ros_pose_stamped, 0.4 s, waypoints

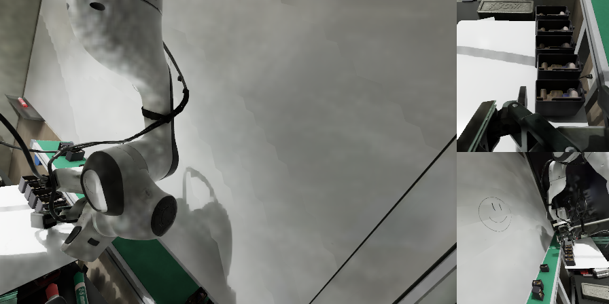R 336 -6 86, -1 81 -59, 100 1 -2, 77. Camera 92 -425 511, 91 34 -23, 41 -79 45
pose: {position: {x: 0.3359, y: -0.0056, z: 0.0859}, orientation: {x: -0.631, y: -0.629, z: -0.315, w: 0.327}}
gripper: {position: 0.0769}

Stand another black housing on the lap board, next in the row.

pose: {position: {x: 0.3665, y: 0.0349, z: 0.1539}, orientation: {x: -0.677, y: -0.682, z: -0.193, w: 0.200}}
gripper: {position: 0.0765}
